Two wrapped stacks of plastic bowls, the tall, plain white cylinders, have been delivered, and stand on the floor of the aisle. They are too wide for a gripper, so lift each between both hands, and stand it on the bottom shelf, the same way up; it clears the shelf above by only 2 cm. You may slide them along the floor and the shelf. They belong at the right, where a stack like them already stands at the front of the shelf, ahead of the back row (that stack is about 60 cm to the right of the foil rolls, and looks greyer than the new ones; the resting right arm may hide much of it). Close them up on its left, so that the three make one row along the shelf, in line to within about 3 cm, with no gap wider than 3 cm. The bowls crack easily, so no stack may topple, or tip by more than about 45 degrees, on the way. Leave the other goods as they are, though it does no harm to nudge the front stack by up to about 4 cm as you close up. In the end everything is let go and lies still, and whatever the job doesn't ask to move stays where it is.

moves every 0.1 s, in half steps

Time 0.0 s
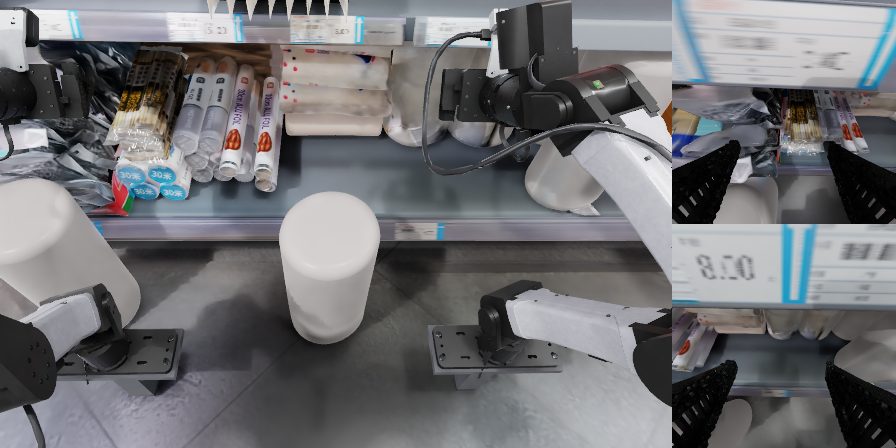C554 R556606385498557582600500503094 L405606380499555583600497504094

R492516496504486496500 L523522491498510494500
R482532493508474494500 L547544484495518488500
R469548488517454491500 L581574474491532477500
R456542492526442491500 L608582470494542470500
R446536495532432492500 L622588470494548466500
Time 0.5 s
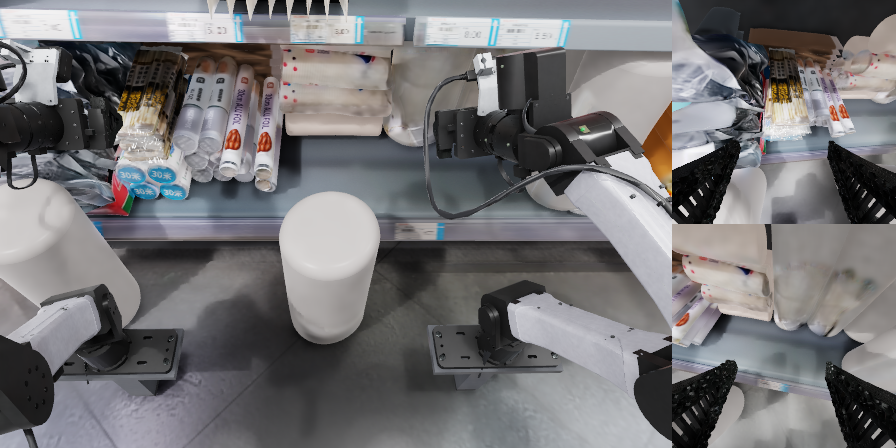C554 R555620381486558580598494521094 L415620375515562577599488491094

R438532497536426492500 L624584475494548462500
R432530496540422492500 L623578481496550462500
R428530494542420492500 L621574480498550460500
R426526490544420492500 L621572480498550460500
R429524486546418492500 L621568478498550458500
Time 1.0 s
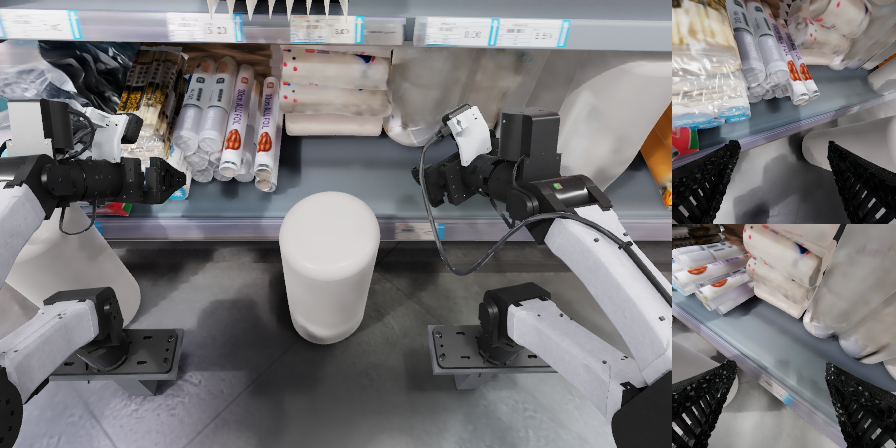C554 R546637377457552573580486558094 L437643368549563560587464466094

R431524480550418493500 L619564476498552456500
R433526474550418495500 L618566472496552456500
R434530468550418495500 L616566466494554456500
R438532467550418495500 L616560460494556454500
R442538461550420495500 L606546458498552454500
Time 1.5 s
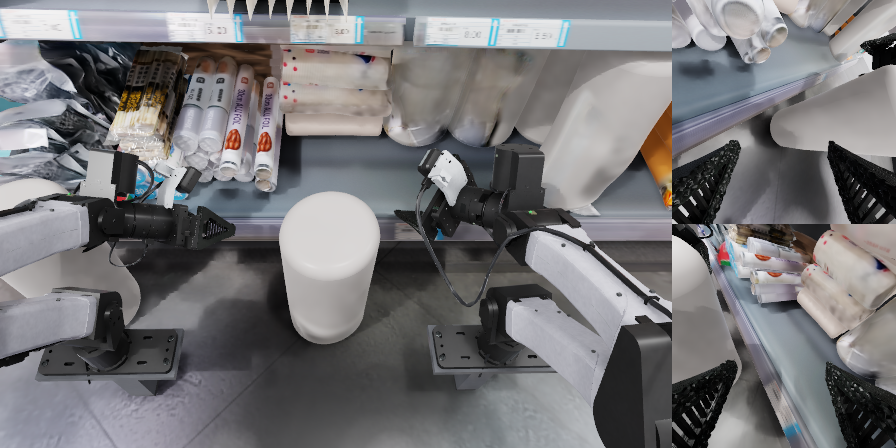C554 R537651372429544555547471583094 L458665359578556529562439451094

R444540457552420497500 L600534459502550454500
R446540453554420499500 L590518461506546456500
R449540451556420499500 L584510462506542458500
R451542449558422501500 L576500460508538462500
R451544445560422503500 L570498458508536464500
